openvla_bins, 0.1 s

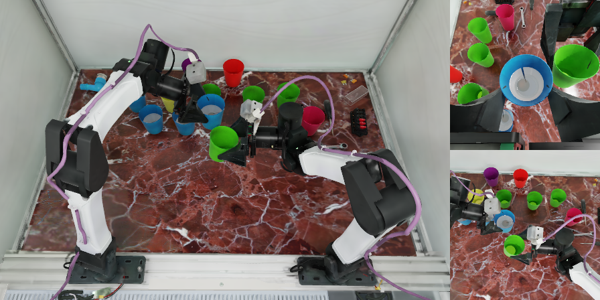R -4 -15 877, -99 -3 13, -10 81 -57, 70. L -53 -115 893, 90 24 37, 0 85 -53, 70. Camera 923, 1 -52 -86

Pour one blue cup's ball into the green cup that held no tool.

128 128 128 128 128 128 186 128 128 128 128 128 128 186
